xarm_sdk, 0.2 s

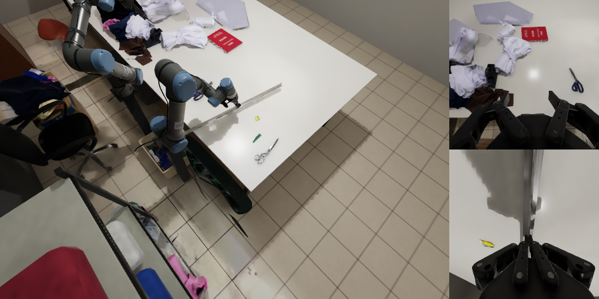R 562 -430 64, 34 -5 -94, 13 99 -1, 4. L 374 365 436, 48 0 -88, 1 -100 0, 88. Camera -187 -1091 1300, 31 32 -89, 74 -67 2
right.set_servo_cartesian([562.0, -430.1, 63.9, -179.6, 20.3, 172.5])
right.set_gripper_position(34)
left.set_servo_cartesian([374.4, 365.1, 435.7, 179.8, -28.7, 0.4])
left.set_gripper_position(850)

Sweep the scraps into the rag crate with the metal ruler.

right.set_servo_cartesian([529.4, -500.2, 63.7, -179.7, 20.3, 172.4])
right.set_gripper_position(2)
